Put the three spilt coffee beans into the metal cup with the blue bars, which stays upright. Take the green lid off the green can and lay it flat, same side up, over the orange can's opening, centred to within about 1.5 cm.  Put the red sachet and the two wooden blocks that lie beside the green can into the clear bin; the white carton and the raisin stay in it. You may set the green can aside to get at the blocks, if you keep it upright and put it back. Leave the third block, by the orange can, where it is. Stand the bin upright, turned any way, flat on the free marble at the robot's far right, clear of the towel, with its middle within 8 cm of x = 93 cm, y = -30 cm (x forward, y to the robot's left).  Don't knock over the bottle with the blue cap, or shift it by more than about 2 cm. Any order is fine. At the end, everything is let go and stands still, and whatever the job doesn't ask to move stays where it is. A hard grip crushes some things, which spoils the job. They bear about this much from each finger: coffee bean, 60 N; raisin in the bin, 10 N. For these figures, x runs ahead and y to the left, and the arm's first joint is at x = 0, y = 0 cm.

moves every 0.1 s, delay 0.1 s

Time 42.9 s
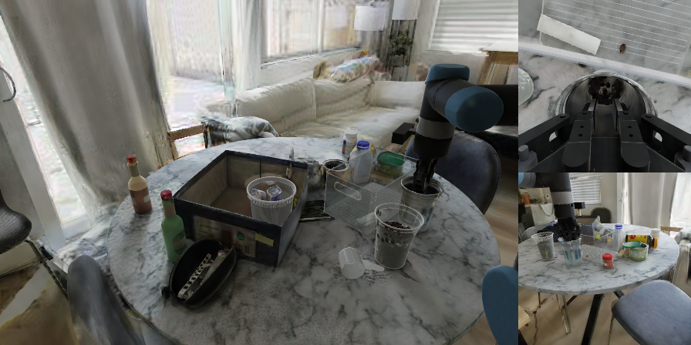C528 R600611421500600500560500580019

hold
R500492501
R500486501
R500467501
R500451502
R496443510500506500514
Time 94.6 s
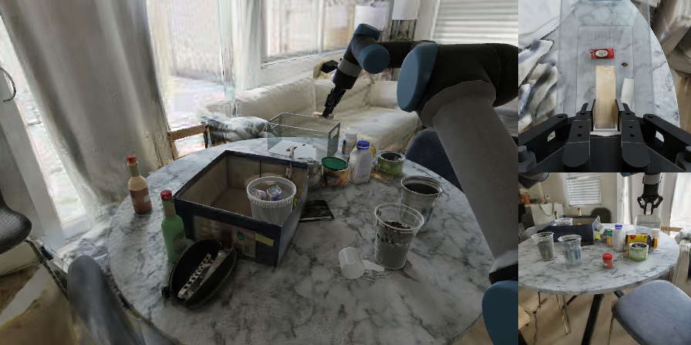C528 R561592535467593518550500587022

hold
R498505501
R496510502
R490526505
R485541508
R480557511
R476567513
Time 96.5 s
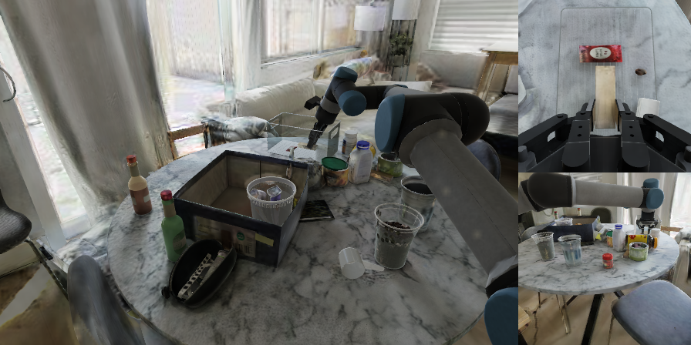C528 R549624541467593518550500587022

R500500500500500500514
R500500500500500500512
R500500500500500500512
R500500500500500500512
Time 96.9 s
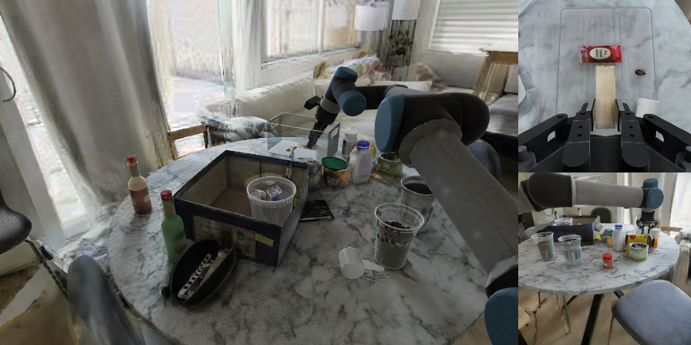C528 R549624541467593519550500587028

R500500500500500500506
hold
hold
hold
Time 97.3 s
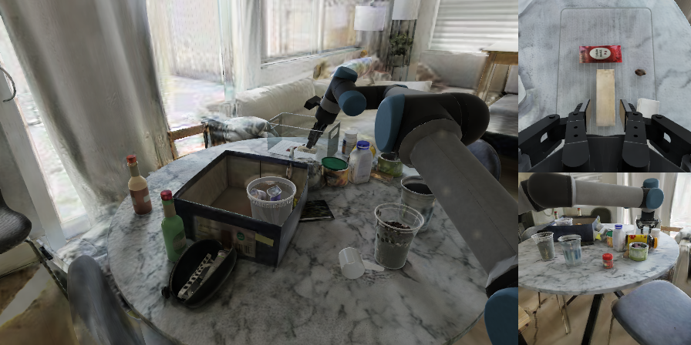C528 R549624541467593519550500587034

R502495499
R504489498
R509473494
R515457492
R522436488
R527421485
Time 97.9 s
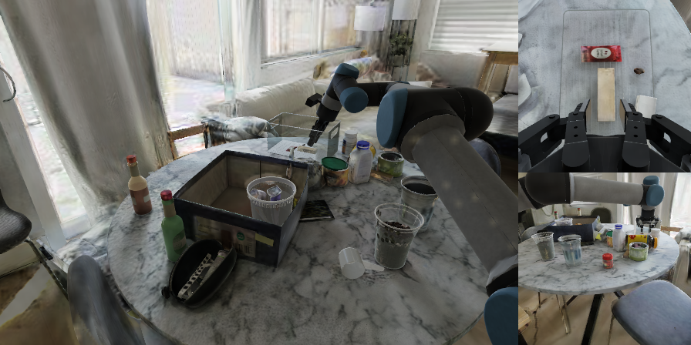C528 R551619540467593518550500587034

R531417480
R534418477
R540434467500502500473
R545451458500503500473
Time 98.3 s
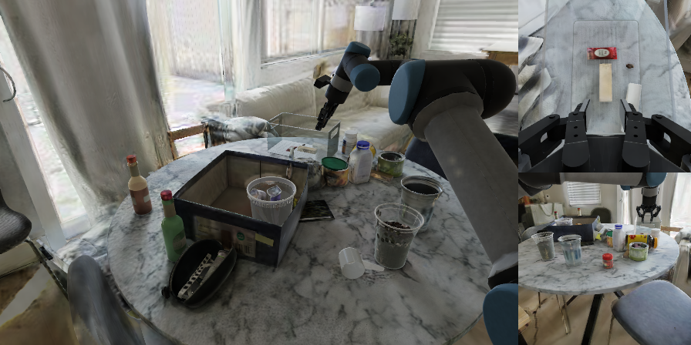C528 R558600535468593518550500587034

R555470443500506500473
R563485431500507500490
R570495421500509500488
R575500415501510500500
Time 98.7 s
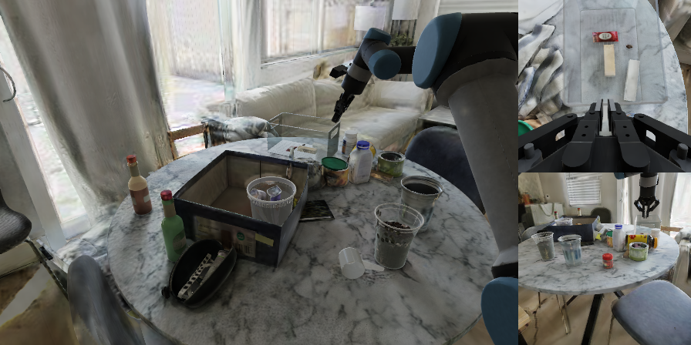C528 R572594522469593519554501584007

R577503411501510500500
R578505410501510500500
R576509411501510500500
R574514413500509500500
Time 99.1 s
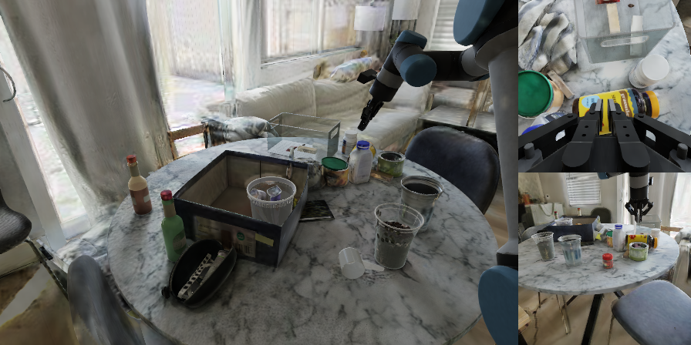C528 R590596502471593522561500579007

R564527423500508500500
R556539433500506500500
R542546449500504500500
R531549461
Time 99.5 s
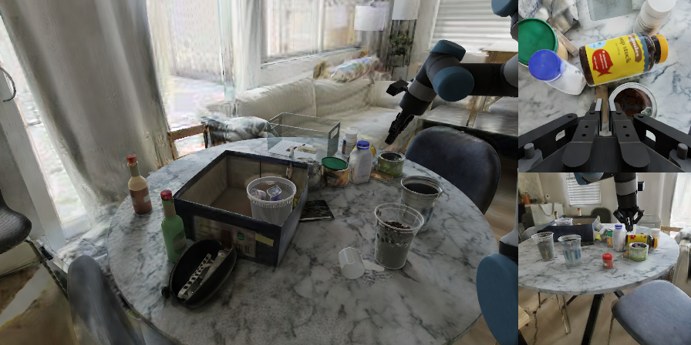C528 R606603485472593524566501575007

R520540474
R513532482
R507521489
R504513493
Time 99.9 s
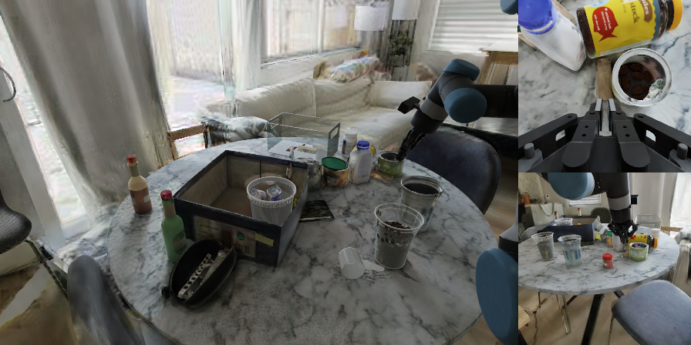C528 R610613479472593524567500574007

R502507496
R501504497
R501502498
hold
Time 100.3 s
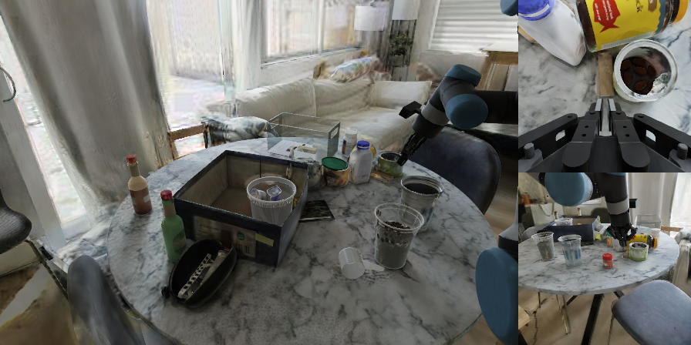C528 R611615478472593524567500574007

hold
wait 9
R498501501502504501500
R496503501504508502500
R492508501510520506500
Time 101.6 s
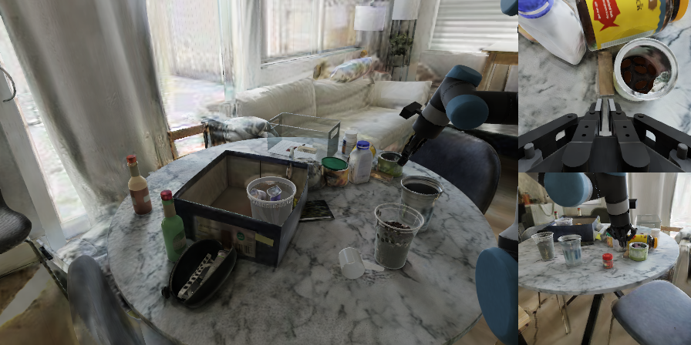C528 R611615478472593525568500573007

R487512500514530509500
R483517501518537512500
R481522502519541513500
R482524506516534511500
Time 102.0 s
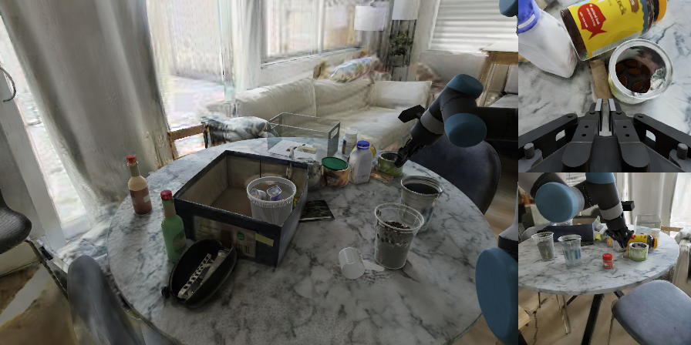C528 R608617479475587543584498554007

R483526510511525509500
R487524510507515506500
R491522510503508503500
R494519506501504502500
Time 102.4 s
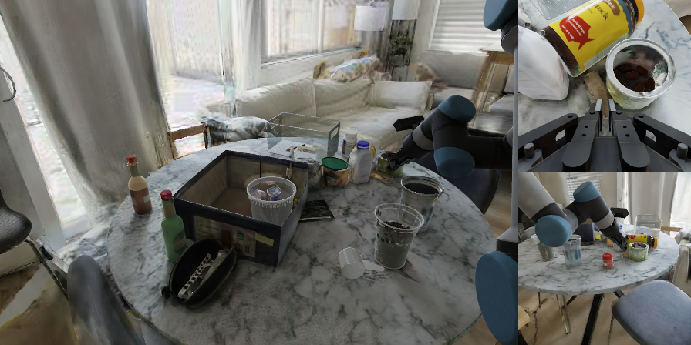C528 R605623481479580556593500536007

R497516504
R498512502
R499508500
R499505500
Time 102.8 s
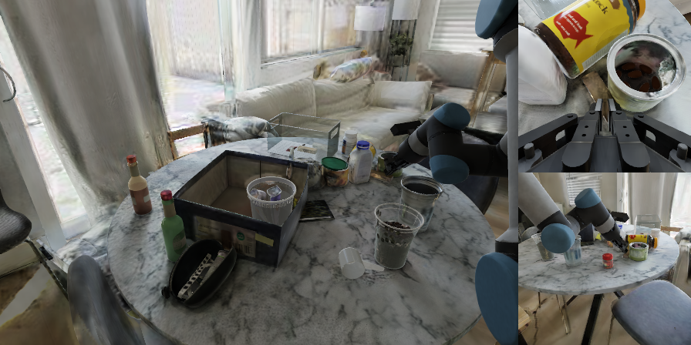C528 R604626482479580556594501535007

R500504499
R500503499
R500503500
R500502499
hold
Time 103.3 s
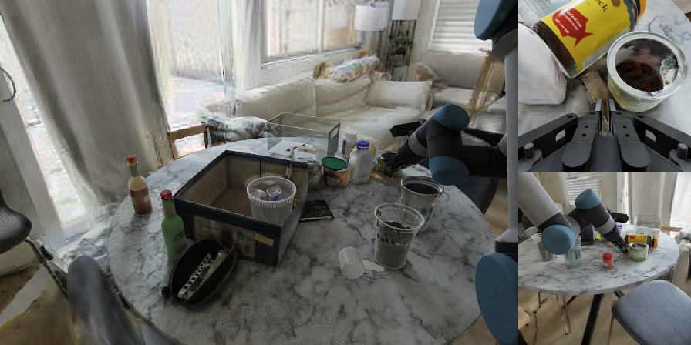C528 R604626482479580556594501535007

hold
R500502499
R500502499
R500502499
R500502499
hold
R500502499
R500502499
R500502499
R500502499
R500502499
R503502496
R507502493
R512502489
R516502485
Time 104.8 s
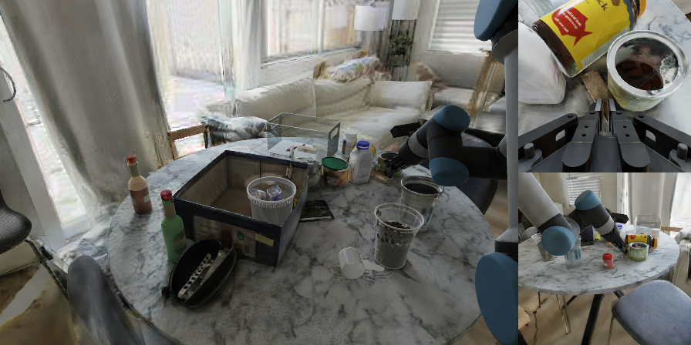C528 R604626482479580557594500535007

R520502482
R521502480
R520502481
R518502483
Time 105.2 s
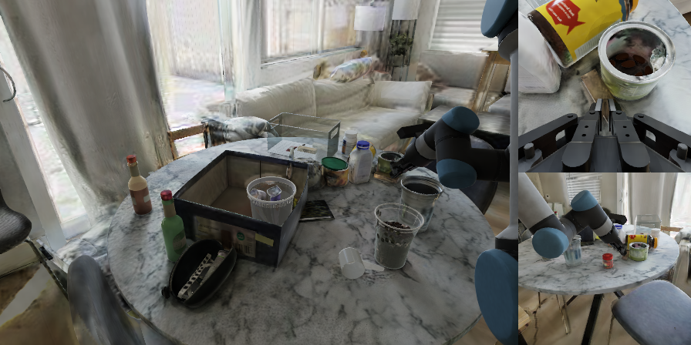C528 R609626478479580557594500535007

R513502487
R509502491
R506497494
R504492496499499499500
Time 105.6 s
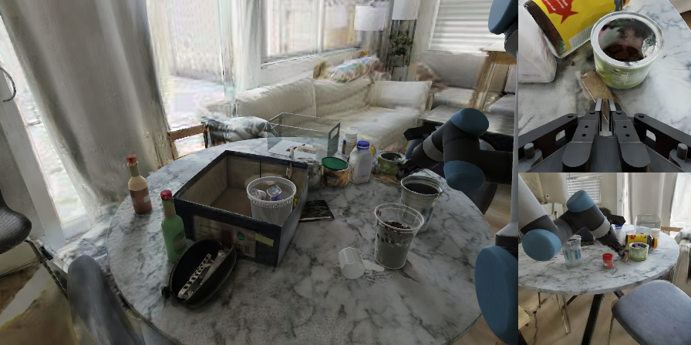C528 R612626476479580557594500535007

R503488498494487496529
R504485500489474492529
R505484502484463489529
R505483503481455487528
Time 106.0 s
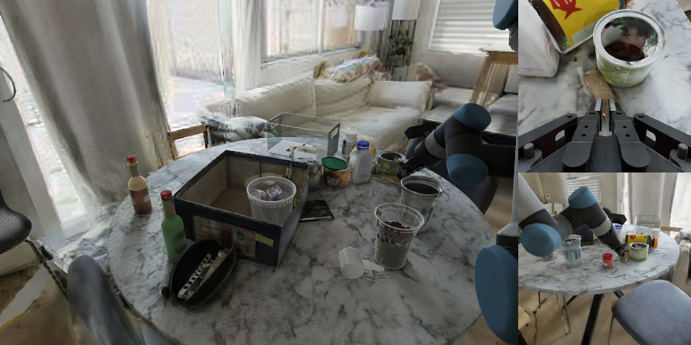C528 R612625476476584549589499546022

R505484503483459489514
R504485503486465491500
R503487502491476494500
R502490501495486497500
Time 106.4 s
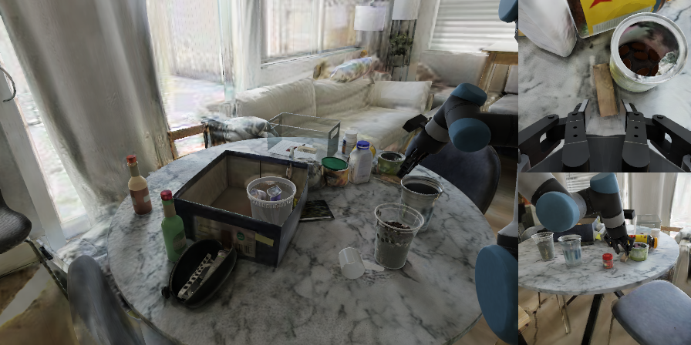C528 R613623476471592527569500572036

R501492501498492498500
R501493501500496499500
R500494502
R500494502
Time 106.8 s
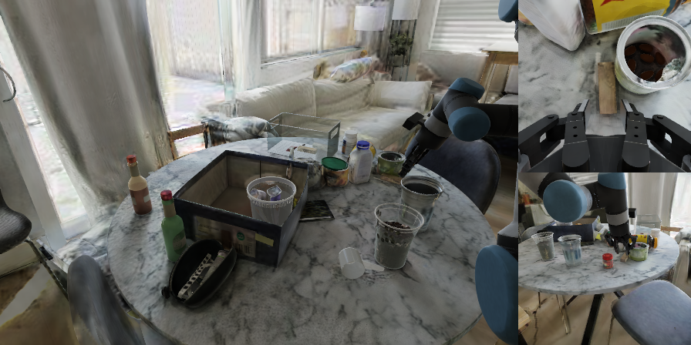C528 R614622476471593523564501577036

R500494502
R500496501
R500497501
hold
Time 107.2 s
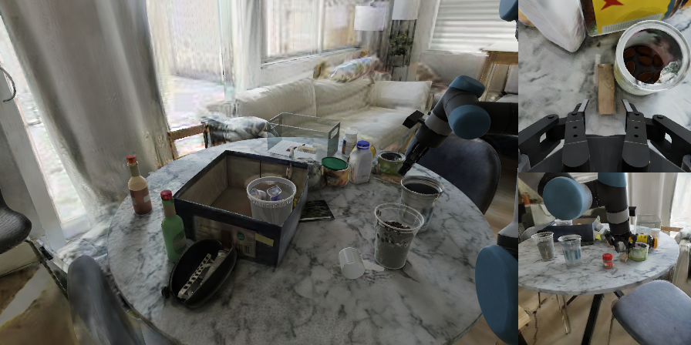C528 R614621476471593524564500577036

hold
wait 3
R499507501
R499513502500498500500
R498521503500496500500
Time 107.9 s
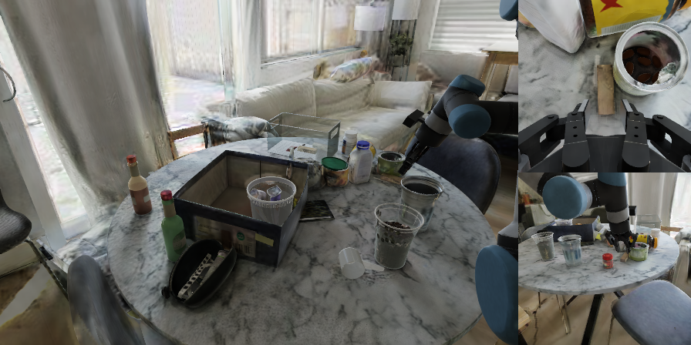C528 R614621477471593524564500577036

R498527504500495500500
R497526504500495500500
R497524504499496500500
R497518503
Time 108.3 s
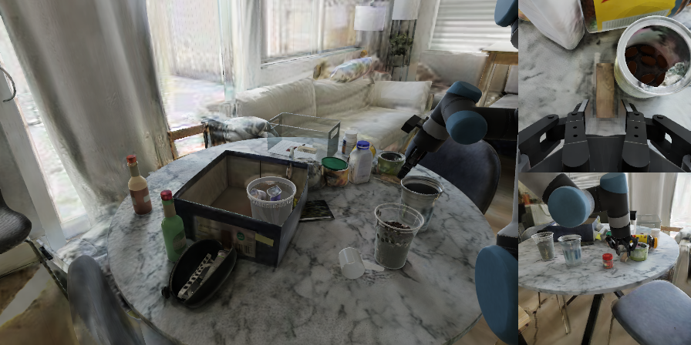C528 R613626478470593523561500579036

R498512502
R499508501
R500505500
R500504499
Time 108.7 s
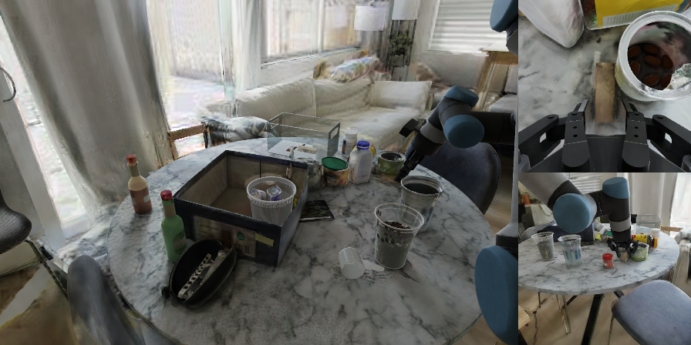C528 R613628478470593522560500580036

R500504499
R500503499
R500503500
hold
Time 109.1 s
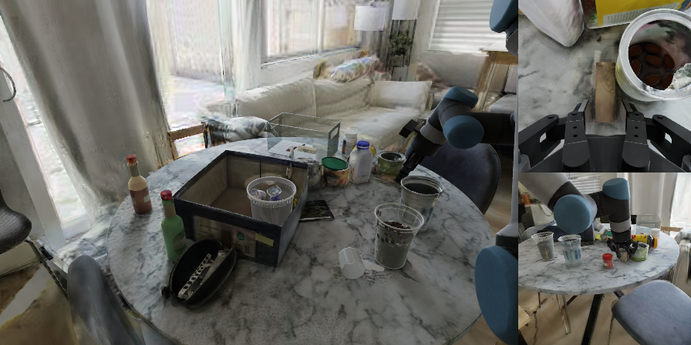C528 R613629478470593522560500580036

hold
hold
hold
hold
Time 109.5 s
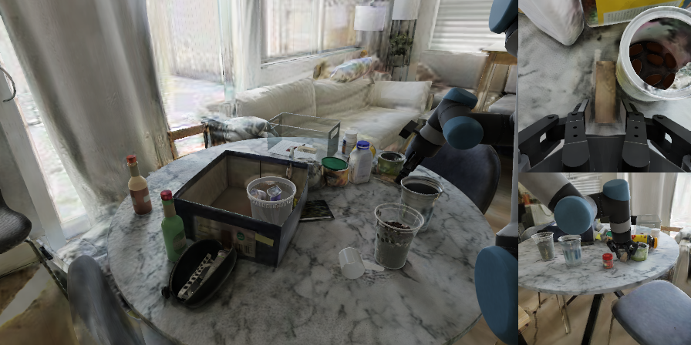C528 R613629478470593522560501580036

hold
R500499500501500500464
R500499500501500500464
R500499500501500500464
hold
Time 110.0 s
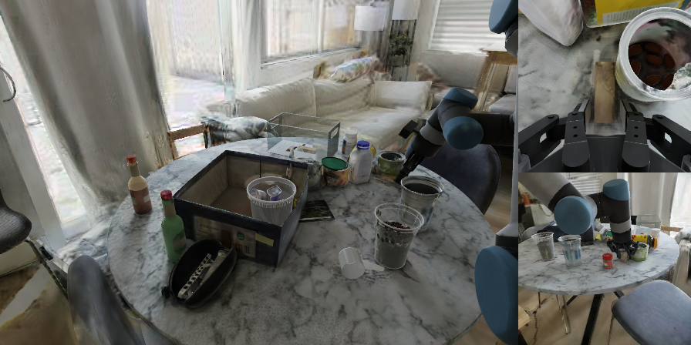C528 R613629478470593522560500580022

R500499499500500500478
R500499499500500500478
R500499499499500500478
hold
hold
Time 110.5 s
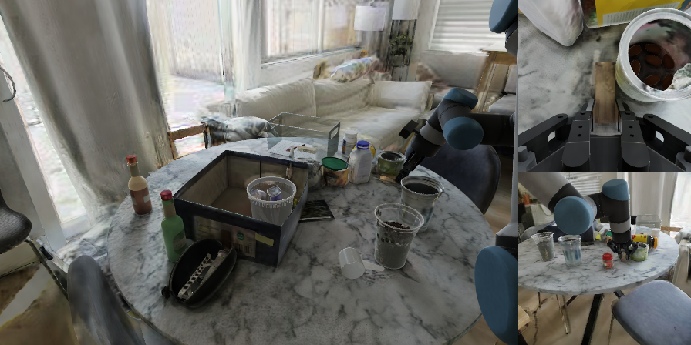C528 R613629478470593522560500580022

hold
hold
hold
hold
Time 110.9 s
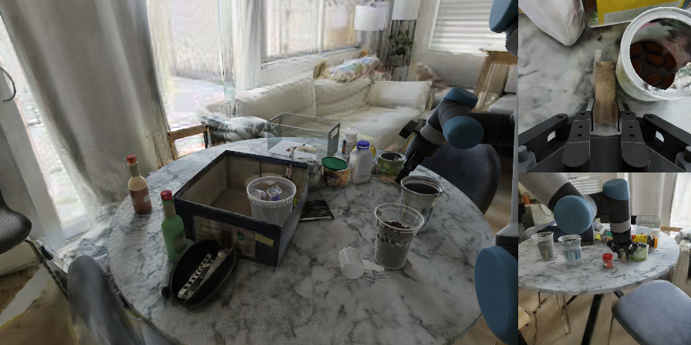C528 R613629478470593521560501580022

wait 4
R501495498
R503490497
R508474493
R512460490
R511441490
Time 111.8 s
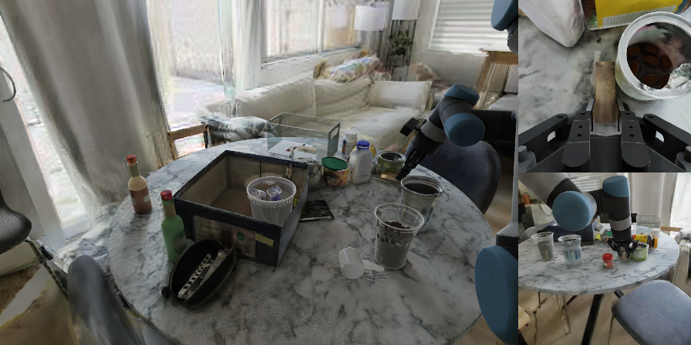C528 R614625478471593522560500580022

R509427492
R502419499
R496415506
R483426519
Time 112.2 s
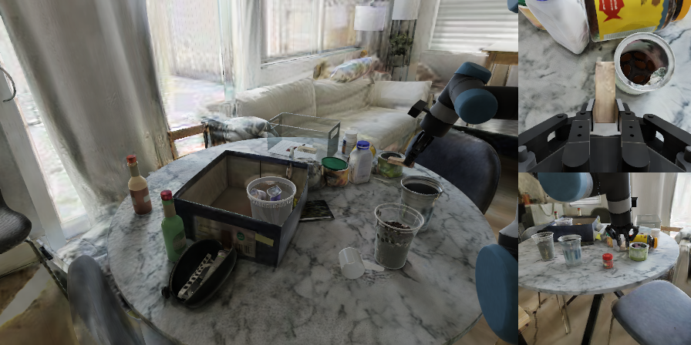C528 R615608477470593522560500580022

R472437530500499501490
R458457545500498501490
R446472557500497501490
R437485566500496500490
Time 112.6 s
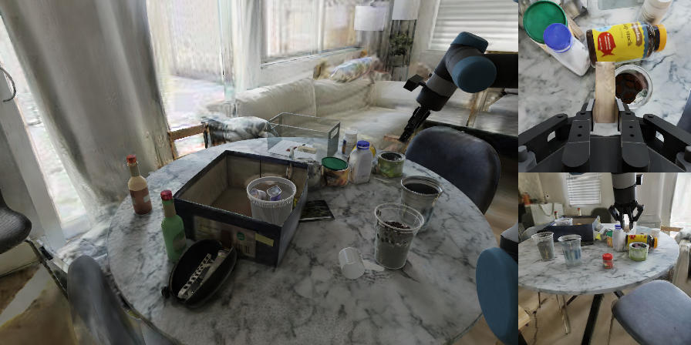C528 R608593485470593522559500581022

R432494571500495500490
R429498574500495500490
R428501575499495500490
R427502576499495500490
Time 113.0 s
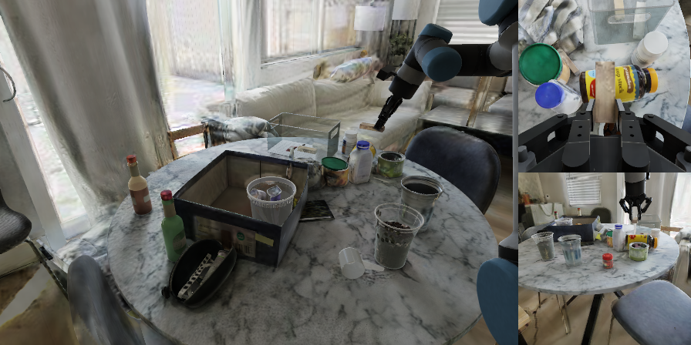C528 R592591502469593521555499583022

R427503576499495500490
R429503573499495500490
R432504570499496500490
R440504560499496500490
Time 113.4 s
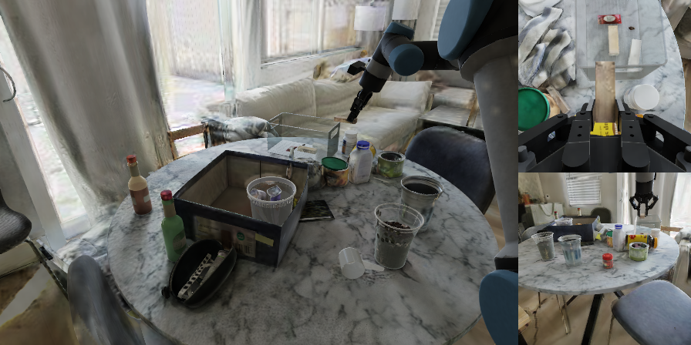C528 R575590520468593520552500586022

R448505552499497500490
R461505539
R471506528
R482506517
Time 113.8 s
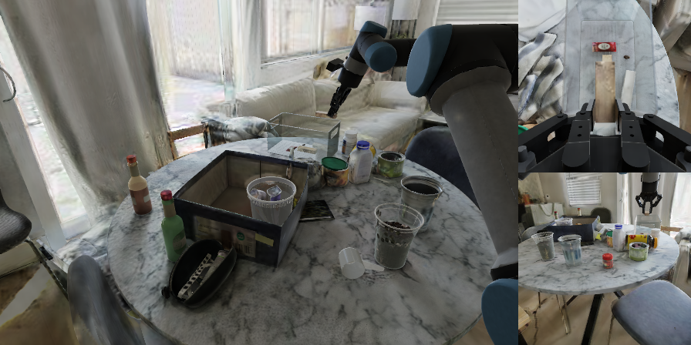C528 R563590532468593519550500587022

R489506510
R494506505
R497506502
R499506501
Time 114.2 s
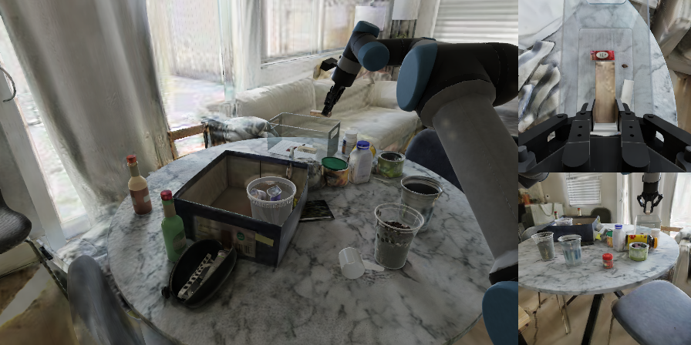C528 R560590535468593519549500587022

R500506500
R500506500
R500505500
R500503500
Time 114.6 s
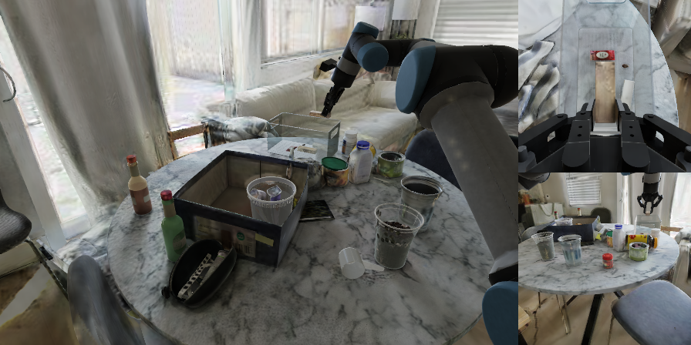C528 R560591535468593518549500587022

hold
hold
hold
hold
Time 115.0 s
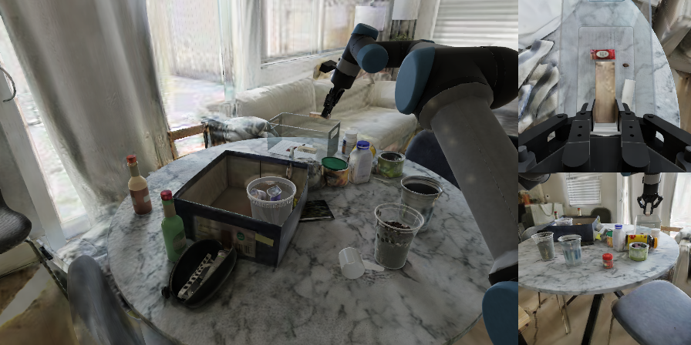C528 R560591535468593518550500587022

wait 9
R498504501
R496509502
R490525505
R485540509
R480557512
R476568515
R475570515
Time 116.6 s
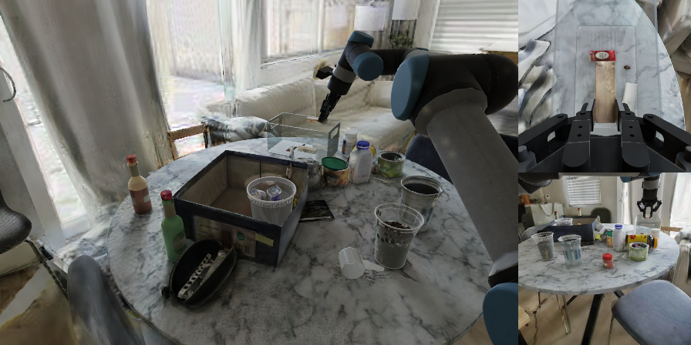C528 R556600537468593518549500587022

R475569514
R479559512
R483549510
R487538507
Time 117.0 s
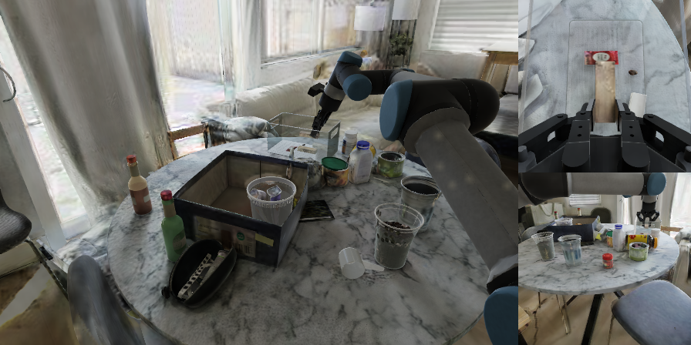C528 R550615540468593518549500587022

R490530505
R494522503
R496515502
R498510501
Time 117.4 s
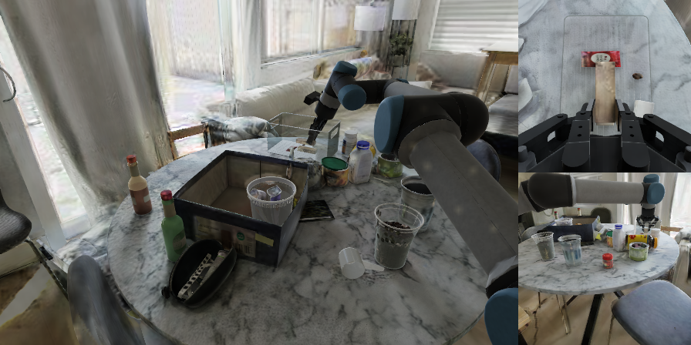C528 R548621541468593518549500587022

R499507501
R499506500
R499506500
R499505499
